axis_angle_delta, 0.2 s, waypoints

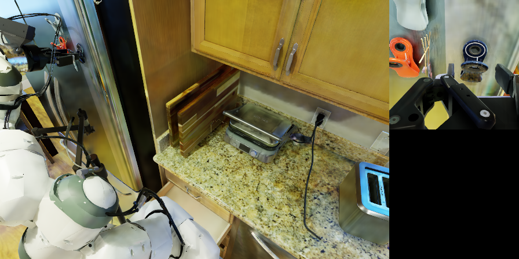R 142 592 645, 93 14 -34, 15 -99 0, 53. Camera -203 -220 1051, 55 45 -70, 62 -78 -1

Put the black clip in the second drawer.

position: 2.0 0.3 -0.9; rotation: 0.20 -0.05 -0.98 0.4; gripper: 5.2
